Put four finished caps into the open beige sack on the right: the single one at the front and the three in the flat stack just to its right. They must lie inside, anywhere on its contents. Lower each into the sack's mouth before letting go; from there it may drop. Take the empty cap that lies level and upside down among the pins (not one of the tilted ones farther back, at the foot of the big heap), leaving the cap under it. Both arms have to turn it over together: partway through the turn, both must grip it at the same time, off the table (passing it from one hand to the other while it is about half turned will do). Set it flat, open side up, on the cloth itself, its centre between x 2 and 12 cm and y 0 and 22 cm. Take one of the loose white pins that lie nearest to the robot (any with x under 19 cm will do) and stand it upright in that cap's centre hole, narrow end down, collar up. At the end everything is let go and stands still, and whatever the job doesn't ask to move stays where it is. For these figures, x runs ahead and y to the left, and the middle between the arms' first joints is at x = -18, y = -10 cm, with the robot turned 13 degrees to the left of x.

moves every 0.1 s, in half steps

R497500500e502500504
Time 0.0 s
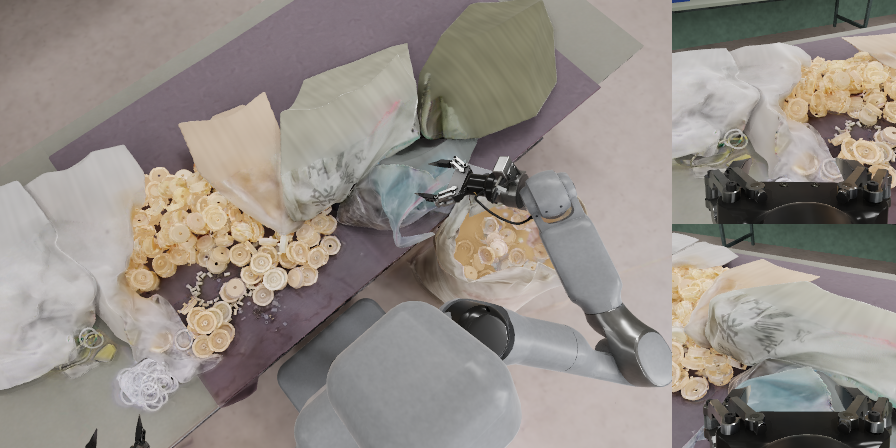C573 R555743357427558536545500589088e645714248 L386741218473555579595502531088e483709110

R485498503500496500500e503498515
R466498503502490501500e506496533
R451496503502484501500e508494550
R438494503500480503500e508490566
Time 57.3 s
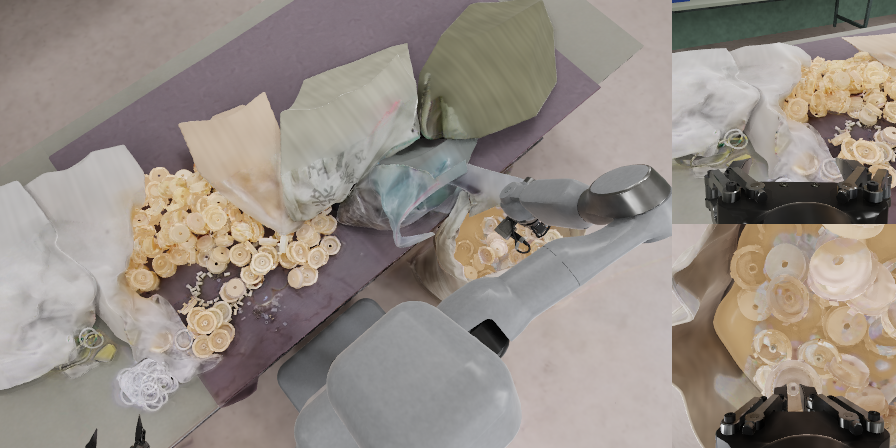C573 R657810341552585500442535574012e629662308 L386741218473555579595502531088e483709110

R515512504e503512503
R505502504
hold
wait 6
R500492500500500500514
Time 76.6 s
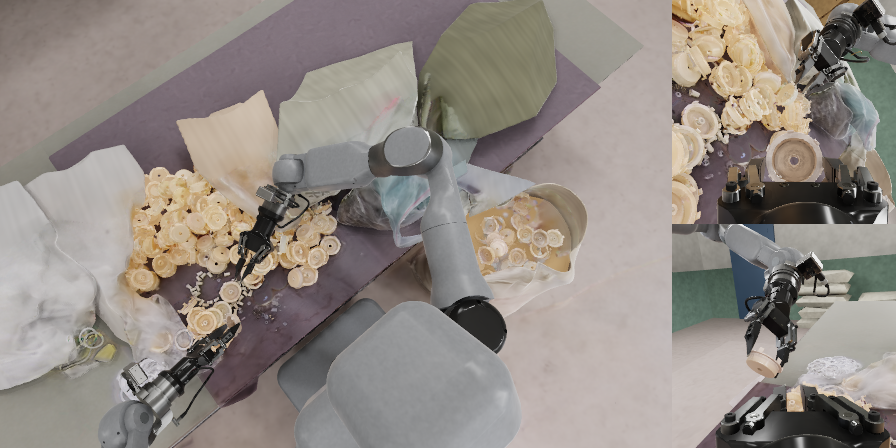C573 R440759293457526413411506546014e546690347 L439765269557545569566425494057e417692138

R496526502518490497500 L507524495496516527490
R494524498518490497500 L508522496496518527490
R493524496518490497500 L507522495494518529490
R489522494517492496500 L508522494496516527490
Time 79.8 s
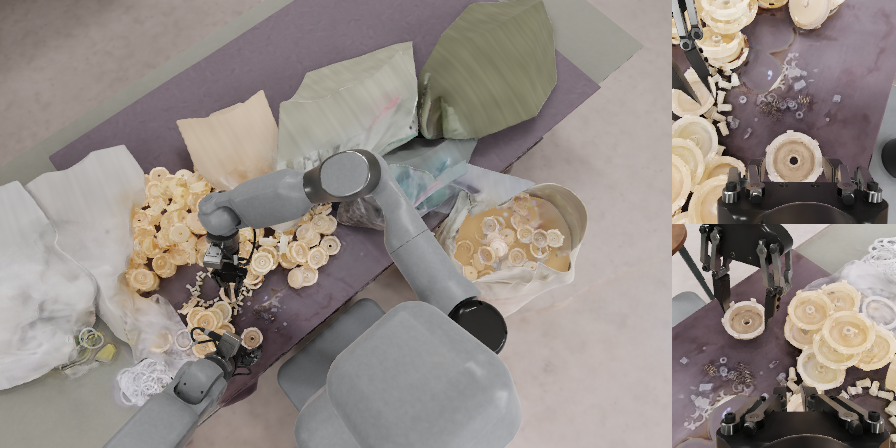C573 R432790285496583445400500508014e515686334 L445795261516593533588502453057e403660181

R498504499e505518504 L497508503e502484533
Re511522509 L496510499
L496510499
L498510499
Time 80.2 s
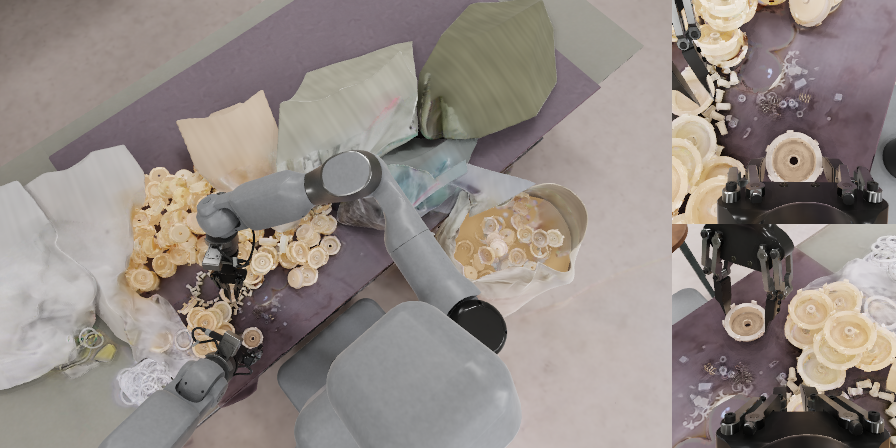C573 R432790285497584446400500507014e515688335 L445797261516593533588502453057e403658185

L497508500
L497504503e501494514
Re506514505 L497500503e501494511
Re506514505
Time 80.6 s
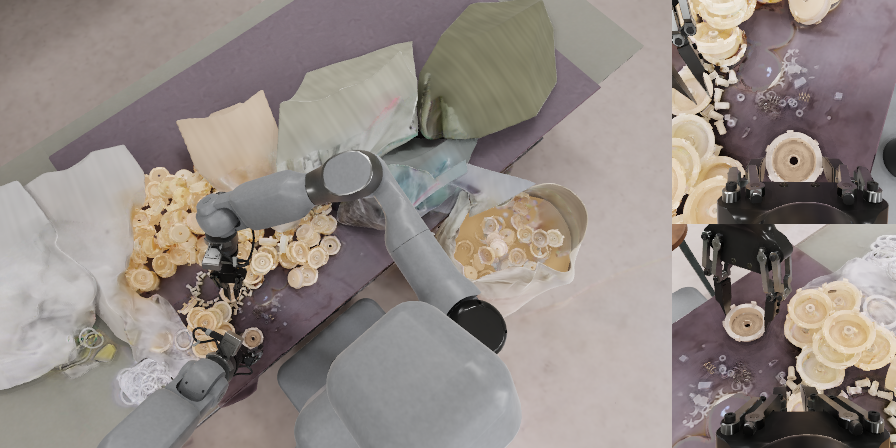C573 R431790285496584446400500507014e516689335 L445798261516593533588502452057e403658186

hold
hold
hold
R501510496 L497500500499500502516
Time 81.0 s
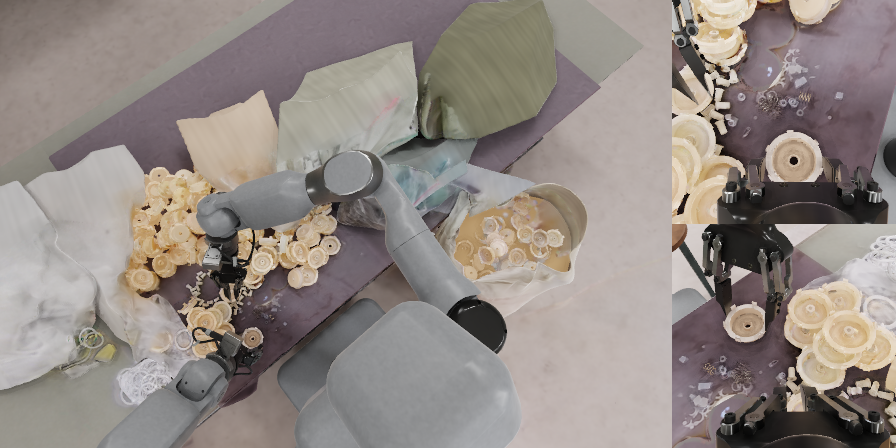C573 R431791285496584446400500507014e516689335 L445798261515593533588502453059e403658186

R500518490 L499500502499500502516
R500522487 L499500502500500500512
R499522486
R500522487e500526500 L501490498
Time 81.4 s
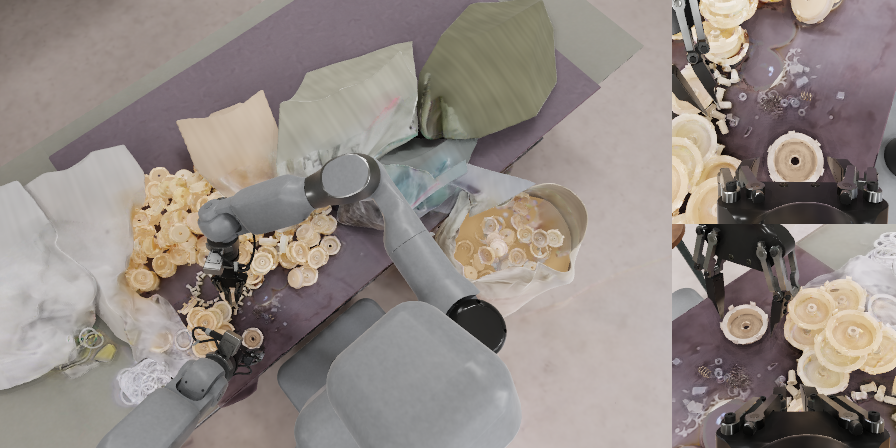C573 R431794283496584446400500507014e515692335 L444797262515593533588502453072e404657186

R500520490e502526501 L501480498
R499514489 L501476498
R498512493 L500476497
R498512490 L500476497e514476486
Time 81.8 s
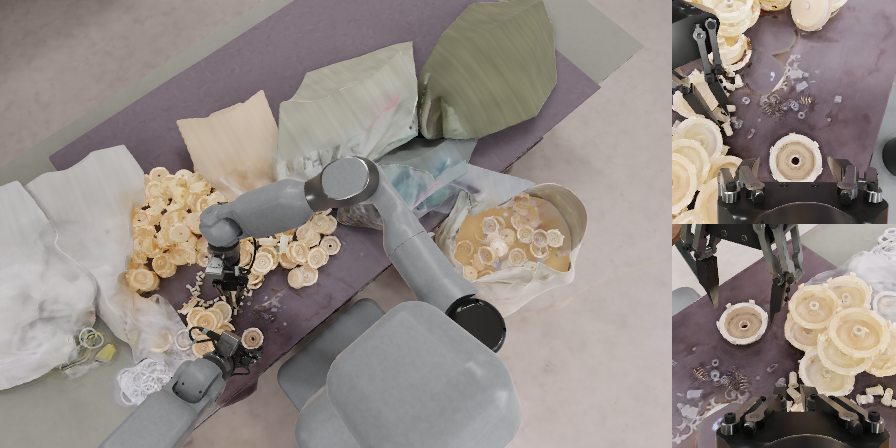C573 R431797281496584445400500507014e515695334 L444793261515593533588502453072e405655182

R499514492 L499476494501500498500e515476481
R499510494 L496478489508504494500
R501504498 L493482486512504492500
L490492490507500495500
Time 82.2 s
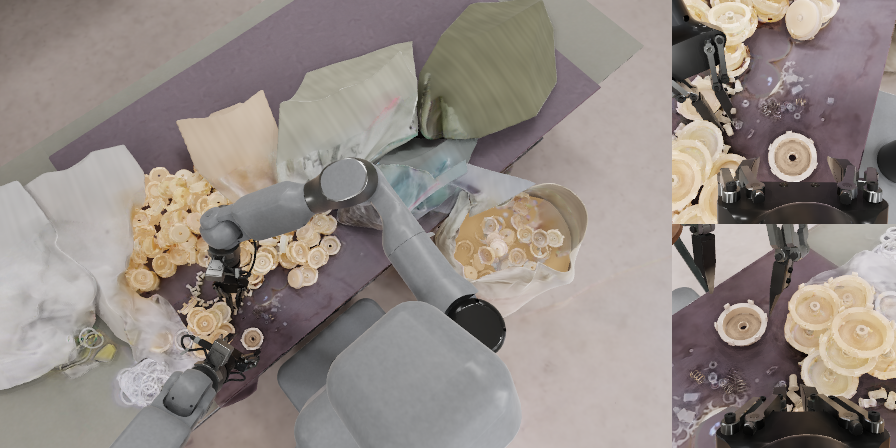C573 R431799280496584445400500507014e514696334 L444789259520591537587501451072e408653174

L491492492508500496500
L490490490511502493500
L490492487508502494500
Re506512502 L488494490507500495500
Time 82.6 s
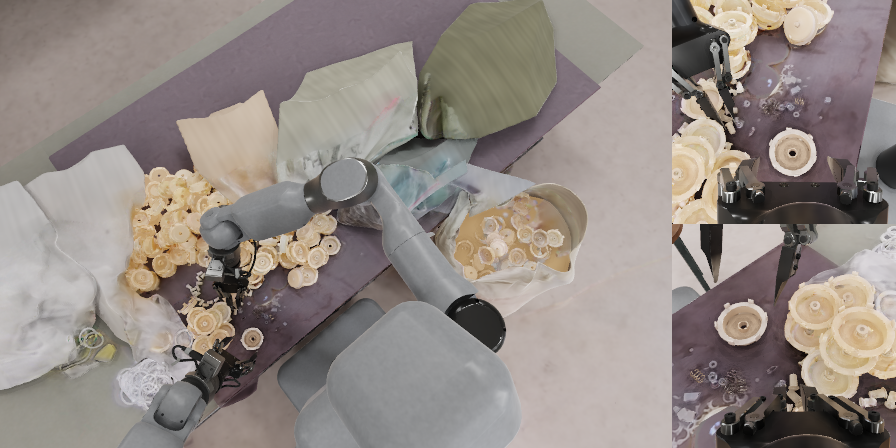C573 R431799280496584446400500507014e514696334 L442787257524587542586501449072e410653167

Re506512502 L492494491507500495500
L490494490507502495500
L491494492507502495500
L491494492507500498500
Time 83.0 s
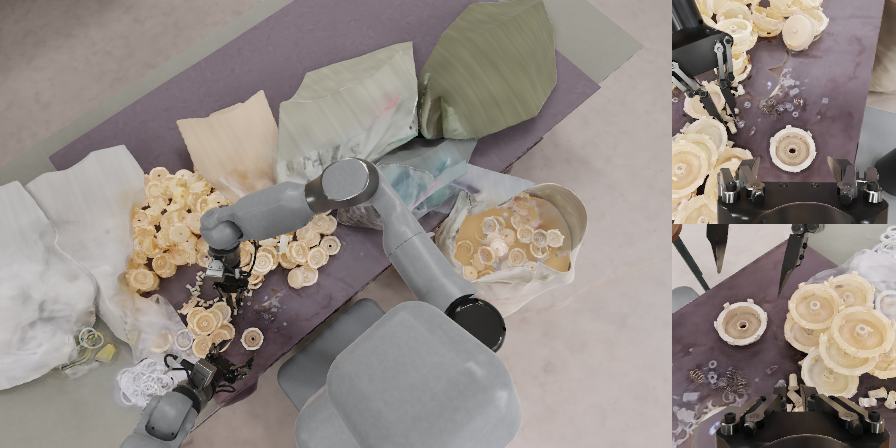C573 R431799280496584446400500507014e515697334 L441786256528584546585501448072e412653162

L494496492505500497500
L495496493504502495500
L492496494505502497500
L492496494505500497500
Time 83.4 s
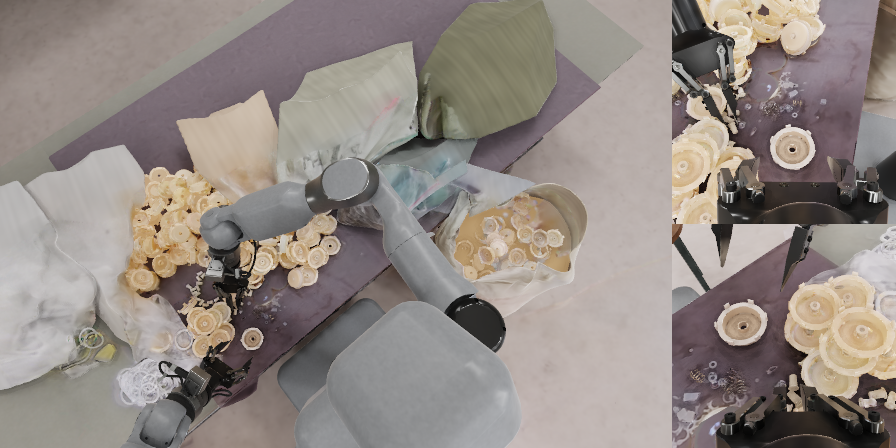C573 R431799280496584446400500507014e515697334 L440785254531581549585500447072e414652160

L495498493504500498500
L494496495504502498500
L497494495505502497500
L492496494505500497500
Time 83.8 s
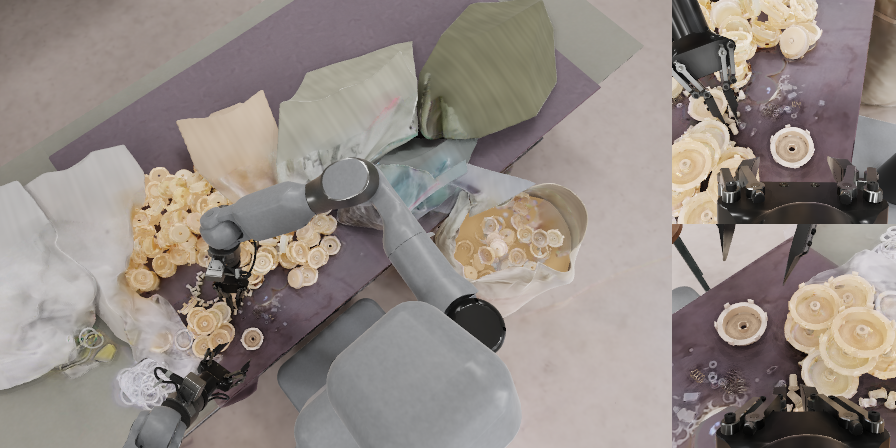C573 R431799280496584446400500507014e515697334 L440784253533579552584500446072e415652159

L494496492504500495500
L494496492505502497500
L494498495
L497500497
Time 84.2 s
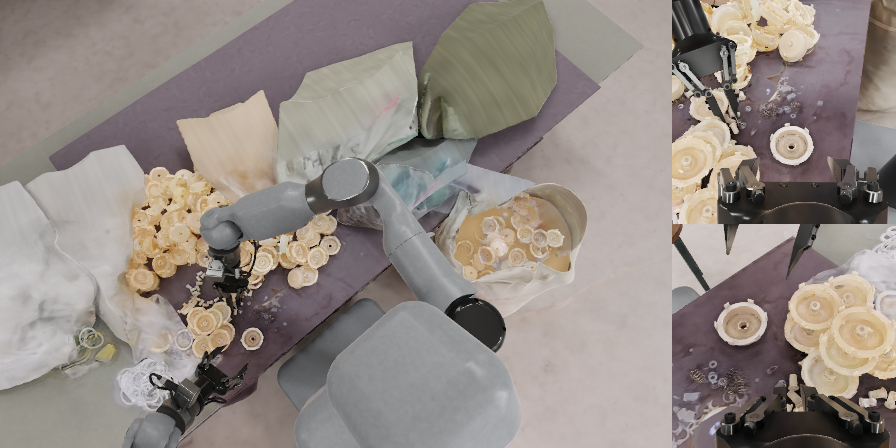C573 R431799280496584446400500507014e515697334 L439783252535577554584500445072e415652158

hold
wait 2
R500500500500500500493
R500500500500500500493
hold
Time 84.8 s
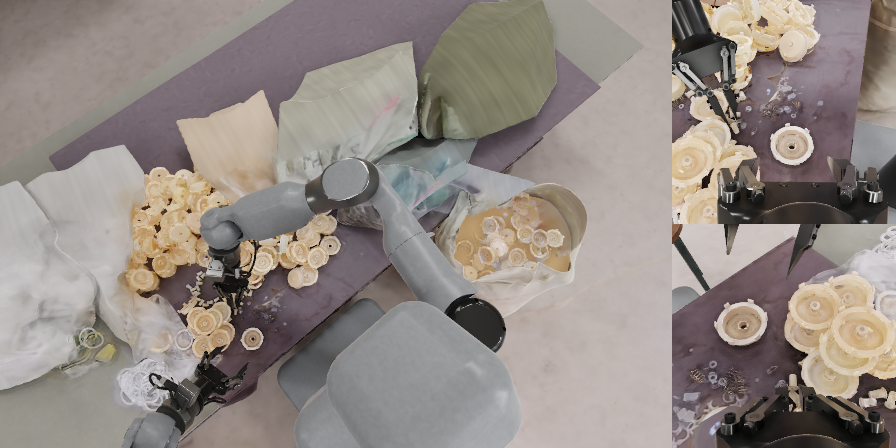C573 R431799280496584446400500507010e515697334 L439783252535577554584500445072e416652158

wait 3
R500492500
R499482502
R497474503
R496472502
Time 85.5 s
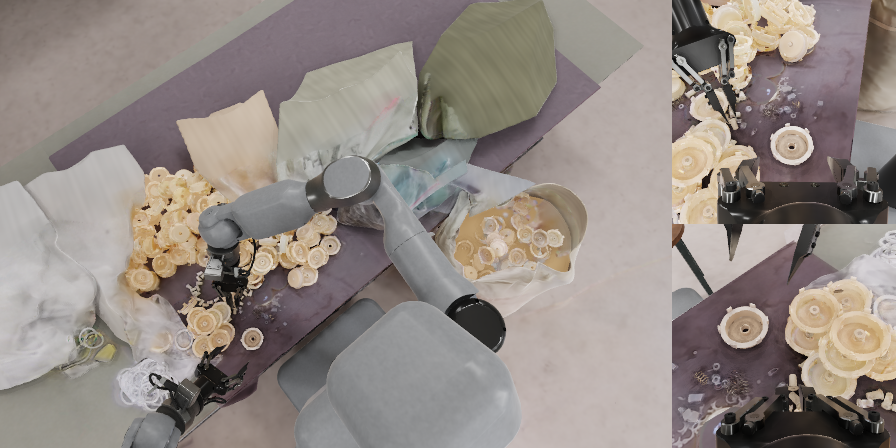C573 R431796280497584446400501507010e516696335 L439783252535577554584500445072e416652158

R499474502
R499474502
R499474502
R497474500
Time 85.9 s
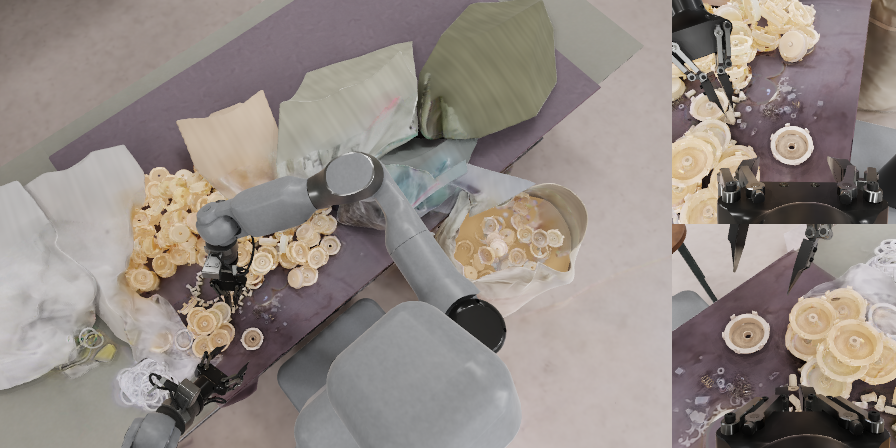C573 R431791280497584446400501507010e516693335 L439783252535577554584500445072e416652158

R497484500
R497494500
hold
hold
R503498497508490509500
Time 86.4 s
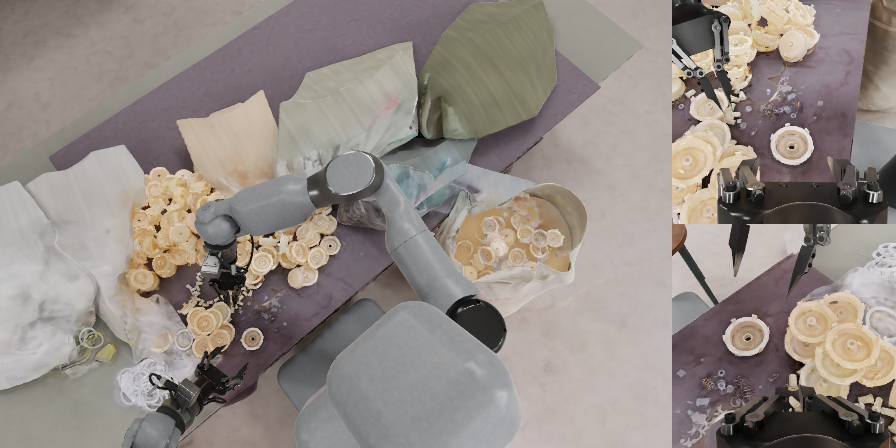C573 R431790280496584447400499506010e517692336 L439783252535577554584500445072e416652158

R506498492514480517500
R511496483518474520500
R513500485519474518500
R514500483519474518500e509488505
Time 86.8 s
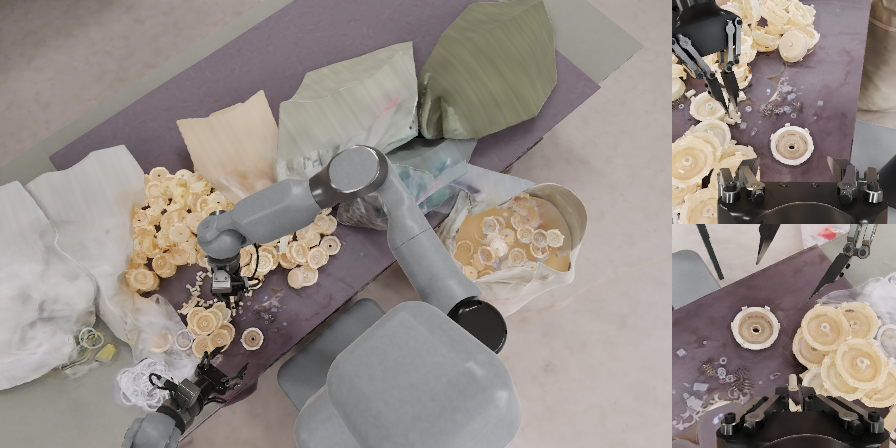C573 R432790279492590458402486488010e518687336 L439783252535577554584500445072e416652158

R513500485518474520500e512492507
R509498479515474520500
R511496480518472520500
R513498485519474518500
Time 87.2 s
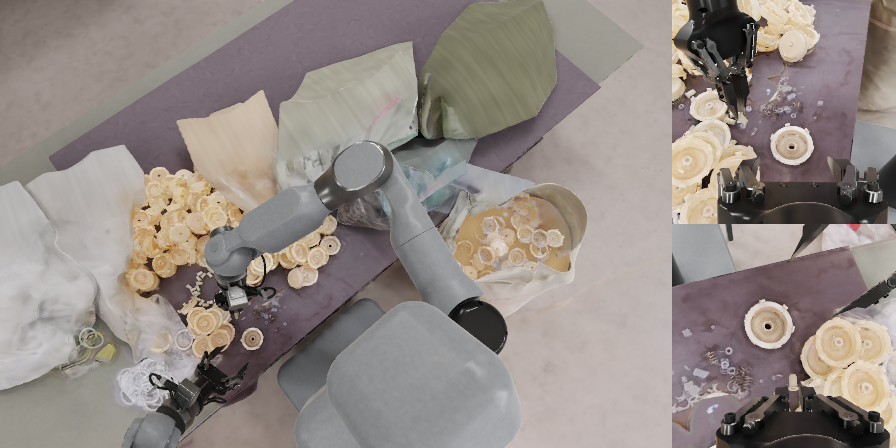C573 R434789276485594468409474467010e520684337 L439783252535577554584500445072e416652158

R513500485519474518500e511492506
R513500485518474520500e512498507
R512498479515474520500
R512498482518474520500
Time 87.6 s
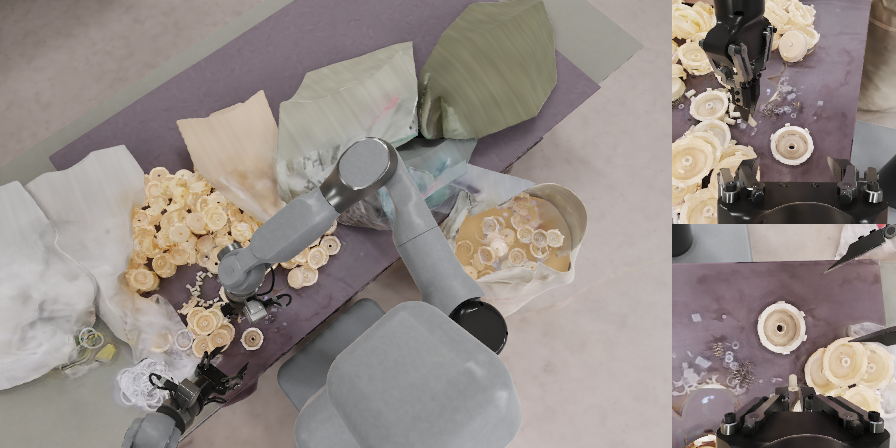C573 R435789273476594477422468447010e521681338 L439783252535577554584500445072e416652158

R513500485519474518500
R514500483519474518500e506498502
R513500485519474518500e507504504
R514500480516474518500
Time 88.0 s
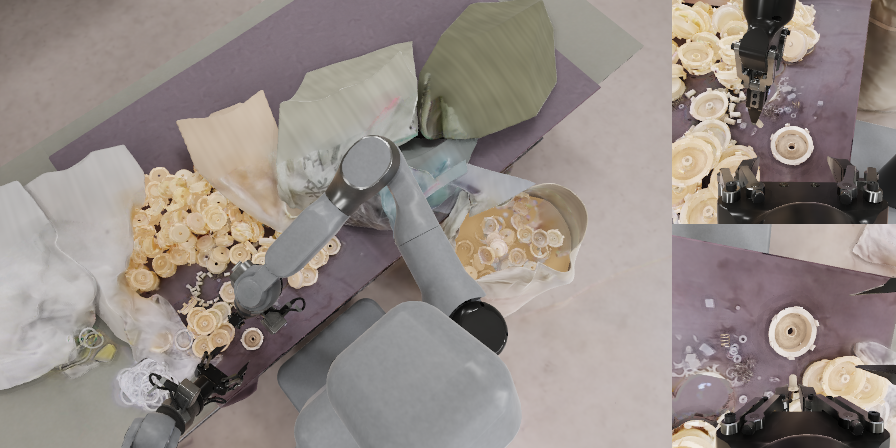C573 R437789271466593486438467429010e522680338 L439783252535577554584500445072e416652158

R514502480516474518500
R515500484516474518500
R514500483518474520500
R513500485519476518500e502508501
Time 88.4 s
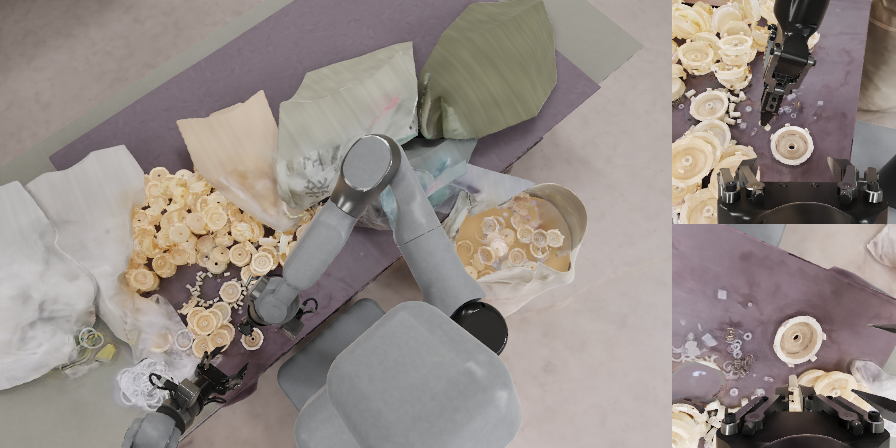C573 R438788269455589491457469415010e522677337 L439783252535577554584500445072e416652158

R515502481519474518500e502514504
R514502480516474518500
R515504481517474517500
R514502483517476517500
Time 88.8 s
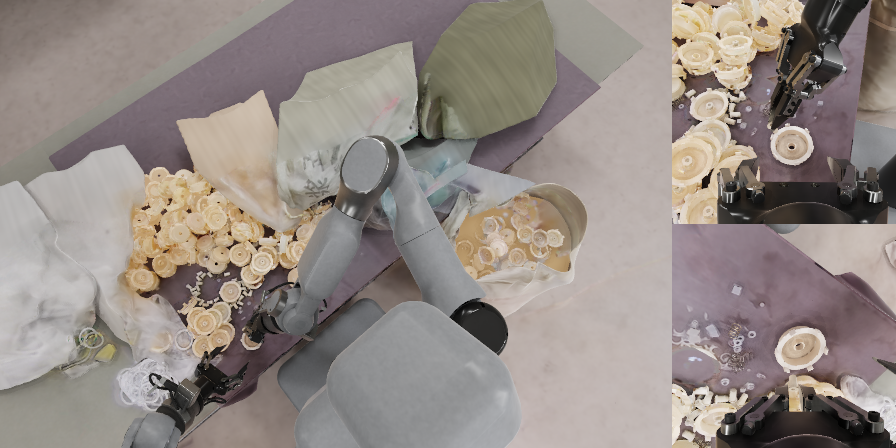C573 R440788266444582493478477405010e522678337 L439783252535577554584500445072e416652158

R515500481517474517500e500514503
R514502483519474518500e503522505
R517506483517476517500
R513506487508486509500
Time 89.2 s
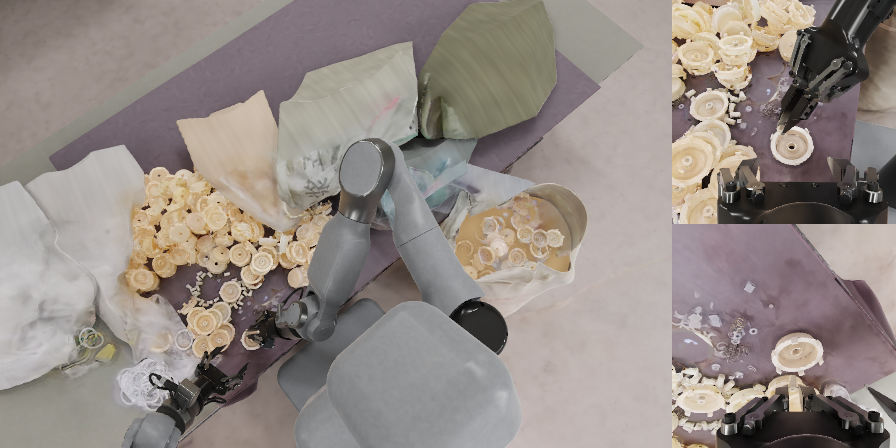C573 R442788263435575493497488401010e521680337 L439783252535577554584500445072e416652158

R510504490508486509500e508520506
R505498491514482514500e509524508
R514506489511486509500
R512508489508488506500
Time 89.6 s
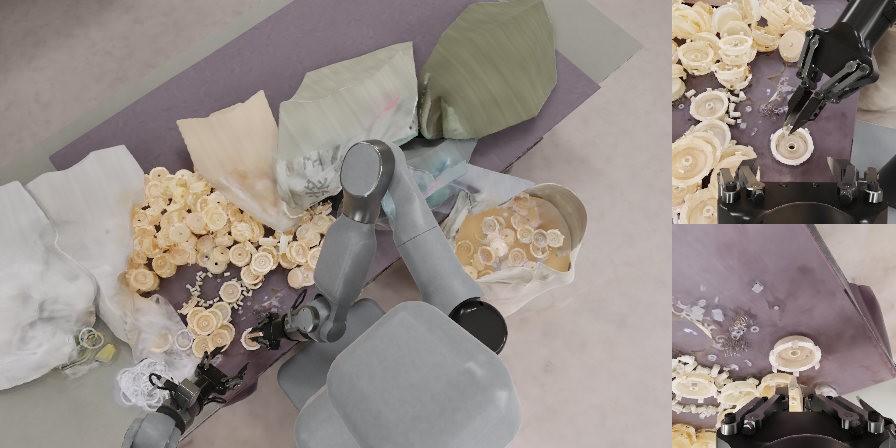C573 R443788262429570491508496400010e522683338 L439783252535577554584500445072e416652158

R506510492508488506500
R506510492508488506500e512534510
R505508494505494504500e521540515
R505510497
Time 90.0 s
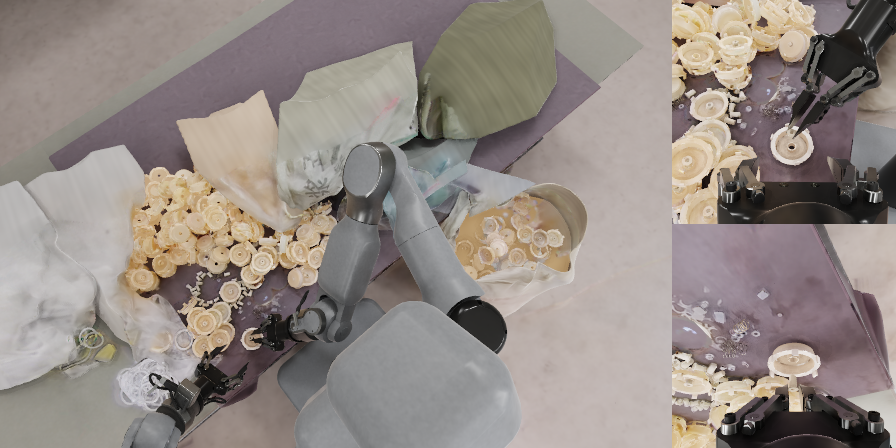C573 R444789261427568490514500401010e524688339 L439783252535577554584500445072e416652158

R501506496
R500510500
R500512500e515528507
R500508500e516528508
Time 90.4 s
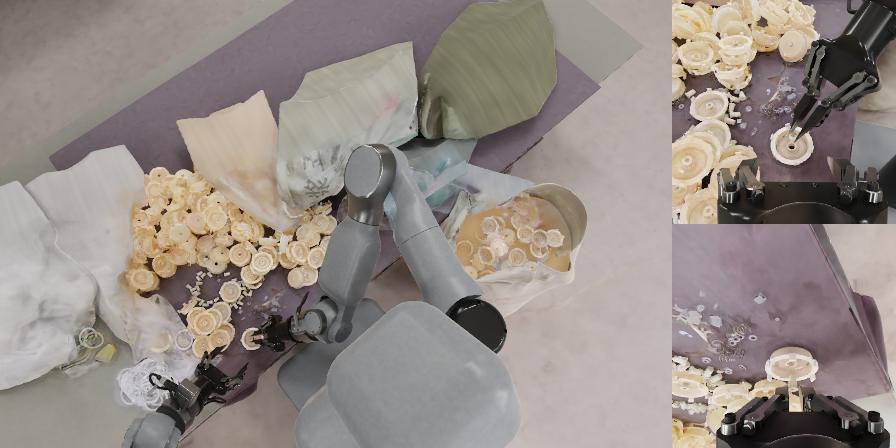C573 R444791260427568490514500401010e525691340 L439783252535577554584500445072e416652158

R500508500
R497508500
R500510500
R500512500
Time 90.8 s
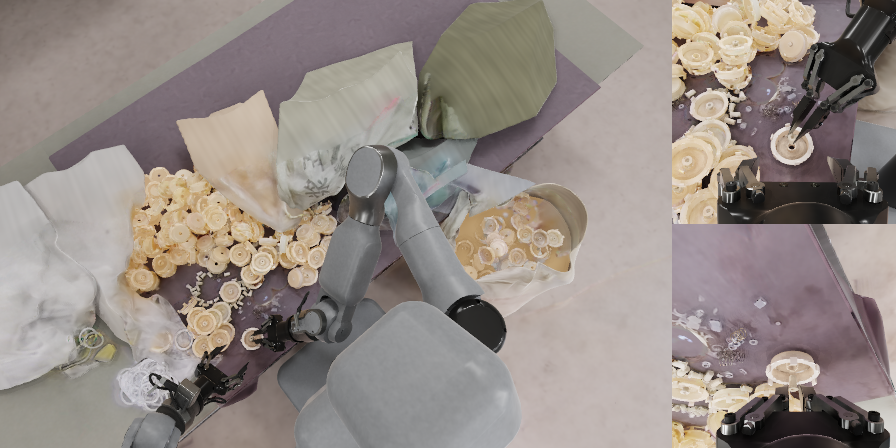C573 R444792261427568490514500401010e526693340 L439783252535577554584500445072e416652158

R500508497
R500504497
Re506510502
Re507510504
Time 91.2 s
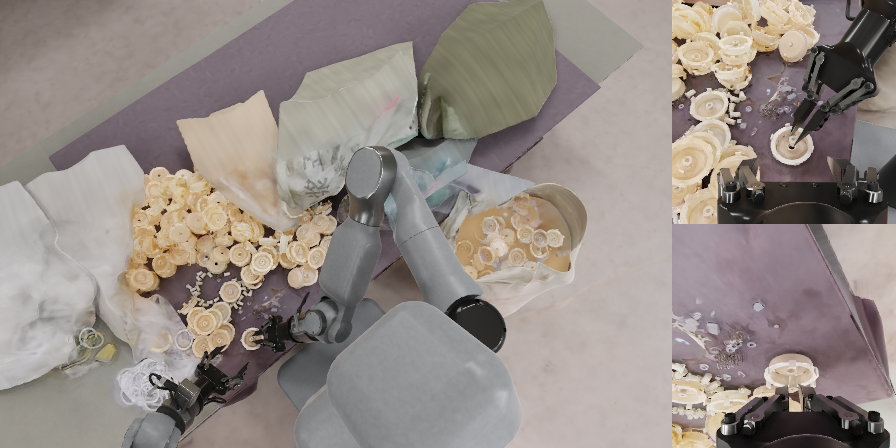C573 R444793260427568490514500401010e526694340 L439783252535577554584500445072e416652158

hold
hold
hold
R499502502
R499506502
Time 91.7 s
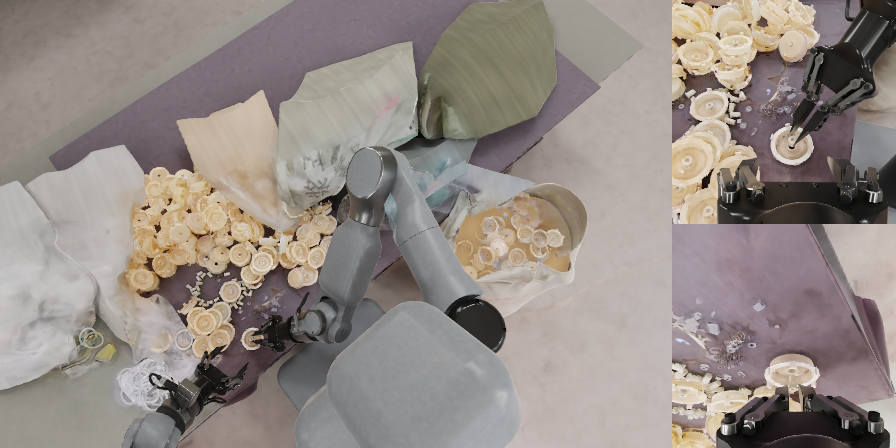C573 R443793260427568490514500401010e526695340 L439783252535577554584500445072e416652158

R500506503
R502506501
R502506501
R501504498
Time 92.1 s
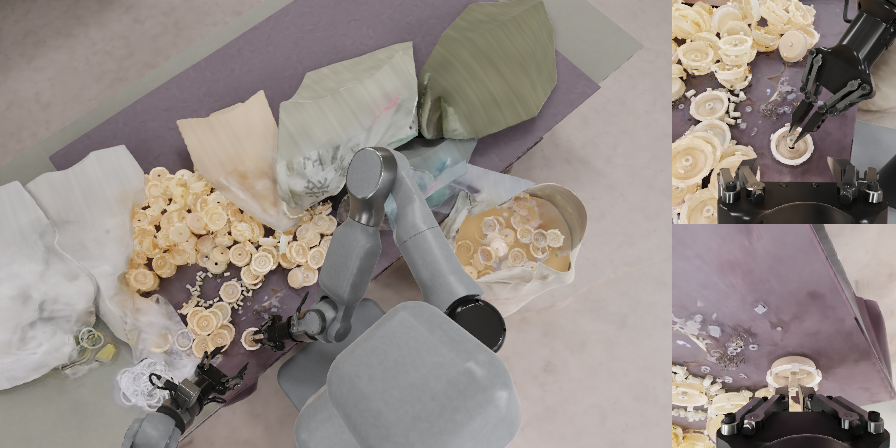C573 R443794261427568490514501401010e526695340 L439783252535577554584500445072e416652158

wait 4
R501502498
R500504500
R500506500
R500506500
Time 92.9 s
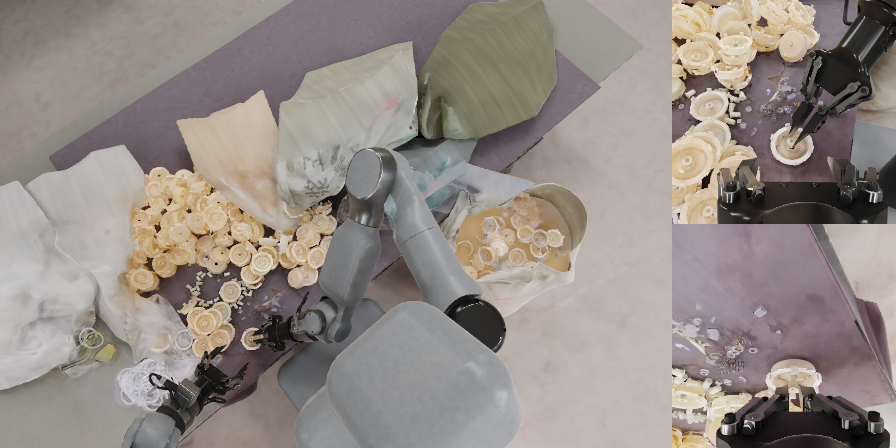C573 R443795261427568490514500401010e526696340 L439783252535577554584500445072e416652158

R500506500
R500506500
R500506500
R501506498
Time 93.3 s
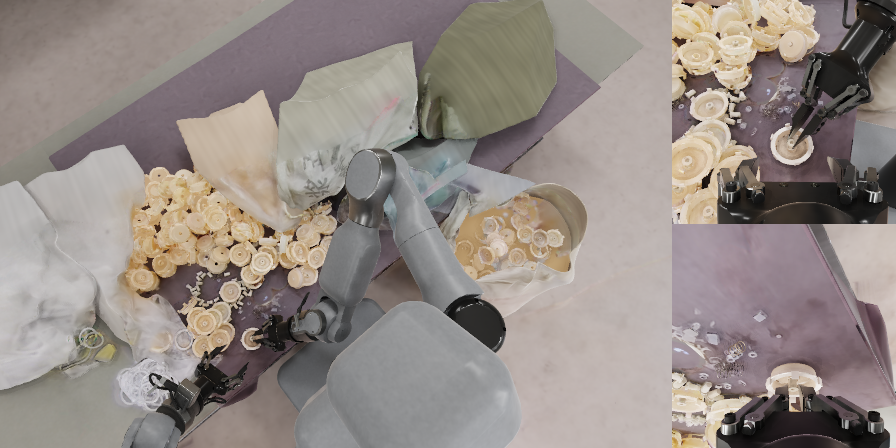C573 R443796261427568490514500401010e526697340 L439783252535577554584500445072e416652158

R500506500
hold
hold
hold
hold
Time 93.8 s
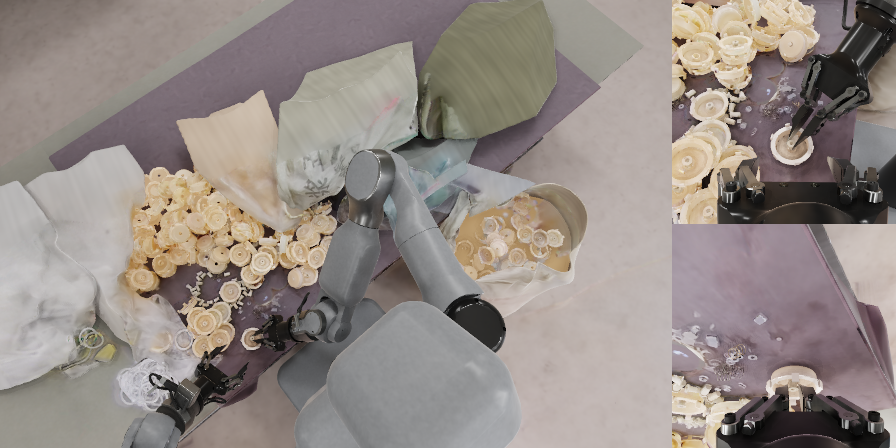C573 R443796261427568490514500401010e525697340 L439783252535577554584500445072e416652158

R501500498500498500509
R501500498500498500509
R499500502502500501507
hold
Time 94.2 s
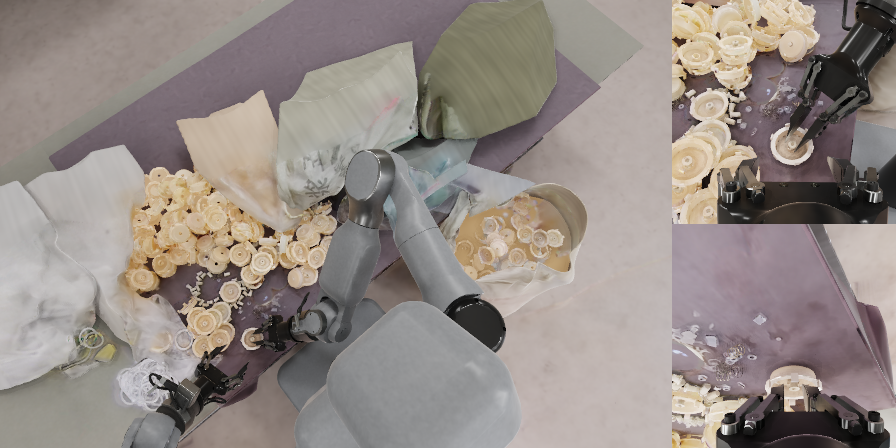C573 R443796261427568490514501401018e525697340 L439783252535577554584500445072e416652158

hold
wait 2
R503492500
R504484501
R506480502
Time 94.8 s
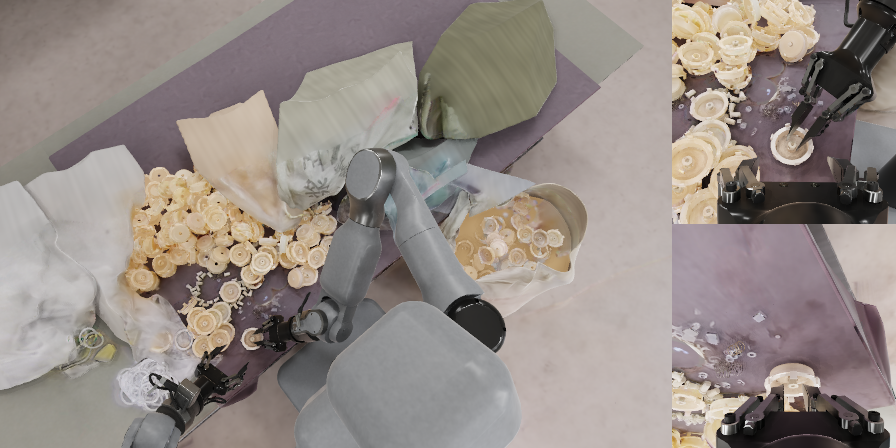C573 R444795261427568490515501401018e526696340 L439783252535577554584500445072e416652158

R506478502
R507476501
R507476501
R507476501
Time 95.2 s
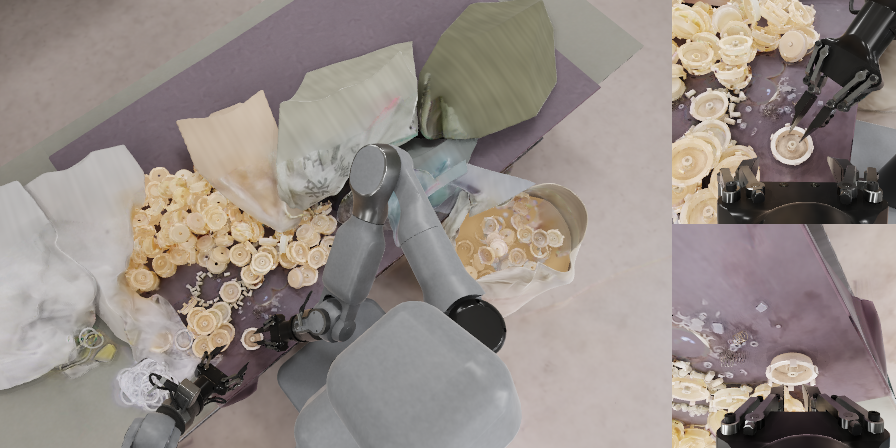C573 R445791261427568490515501401018e528693341 L439783252535577554584500445072e416652158

R509474502
R509474502
R507474501
R507474501
